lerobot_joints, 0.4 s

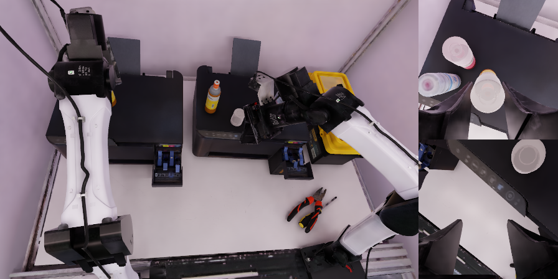R joints 31 102 105 -59 -12 11, 343 -58 247, 37 45 -82, 44 -86 -27, 62. L joints -1 111 128 -55 -10 -9, 502 321 338, 79 15 -59, 21 -98 3, 37. Camera 36 211 821, 46 -22 -86, -20 -97 15
{"right_j1.pos": 30.5, "right_j2.pos": 101.9, "right_j3.pos": 104.8, "right_j4.pos": -59.2, "right_j5.pos": -11.6, "right_j6.pos": 11.5, "right_grip.pos": 70, "left_j1.pos": -1.3, "left_j2.pos": 110.7, "left_j3.pos": 128.2, "left_j4.pos": -54.6, "left_j5.pos": -10.3, "left_j6.pos": -9.4, "left_grip.pos": 42}

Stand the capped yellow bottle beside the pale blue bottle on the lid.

{"right_j1.pos": 30.2, "right_j2.pos": 108.4, "right_j3.pos": 109.4, "right_j4.pos": -50.6, "right_j5.pos": 0.1, "right_j6.pos": 0.7, "right_grip.pos": 70, "left_j1.pos": -1.1, "left_j2.pos": 111.4, "left_j3.pos": 129.1, "left_j4.pos": -56.5, "left_j5.pos": -9.6, "left_j6.pos": -8.7, "left_grip.pos": 0}
